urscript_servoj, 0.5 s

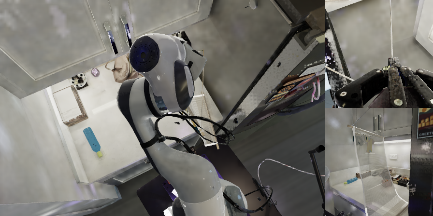R joints -54 -27 34 -80 -16 82 87, 395 -136 687, 19 -60 -78, 87 -27 42, 3. Camera 92 186 1379, 28 -19 -94, -56 -83 0
servoj([-0.9367, -0.4776, 0.5934, -1.3929, -0.2771, 1.4331, 1.5268])
rq_move(247)

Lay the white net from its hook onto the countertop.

servoj([-0.9374, -0.3646, 0.8275, -1.1690, -0.0643, 1.1883, 1.9258])
rq_move(255)
